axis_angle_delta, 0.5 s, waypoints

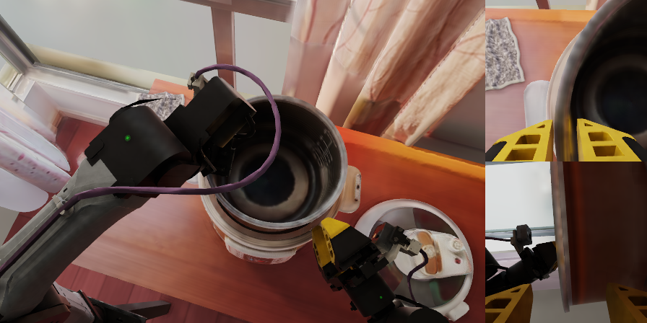R 283 -100 284, 64 77 -1, -6 3 -100, 48. L 362 118 298, 49 5 -87, 7 -100 -2, 12. Camera 155 -6 833, 33 11 -94, 31 -95 0

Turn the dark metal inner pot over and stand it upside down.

right position: 1.6 1.5 0.1; rotation: 0.43 -0.86 -0.27 1.9; gripper: 4.8
left position: 0.0 0.0 0.0; gripper: 0.0
